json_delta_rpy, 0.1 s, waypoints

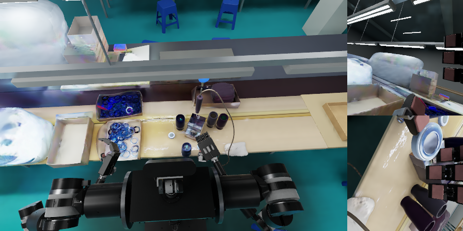R 385 -233 179, 37 76 -53, 91 -42 3, 48, tips -28 91 160, -18 151 177, -36 160 142, -32 179 115. L 365 481 271, 81 1 -59, -59 -2 -81, 83, tips -27 -96 160, -5 -182 188, -12 -206 164, -11 -223 134. Camera -98 -11 1467, 51 -2 -86, -6 -100 -1

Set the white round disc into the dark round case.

{"right": {"position": {"x": -26.8, "y": 19.4, "z": 32.2}, "rotation": {"roll": 0.0, "pitch": 0.0, "yaw": 6.9}, "grip": 0.40, "thumb": {"thumb_x": 0.6, "thumb_y": 0.1, "thumb_z": 0.3}, "index": {"index_x": 0.0, "index_y": -0.1, "index_z": -0.1}, "middle": {"middle_x": 0.2, "middle_y": 0.8, "middle_z": 0.7}, "ring": {"ring_x": 0.5, "ring_y": 0.5, "ring_z": 0.3}}, "left": {"position": {"x": 0.1, "y": 0.0, "z": -0.6}, "grip": 0.67, "thumb": {"thumb_x": -0.8, "thumb_y": 0.4, "thumb_z": 0.3}, "index": {"index_x": -0.2, "index_y": 0.2, "index_z": -0.1}, "middle": {"middle_x": -0.1, "middle_y": 0.0, "middle_z": 0.0}, "ring": {"ring_x": 0.7, "ring_y": -0.8, "ring_z": 0.5}}}
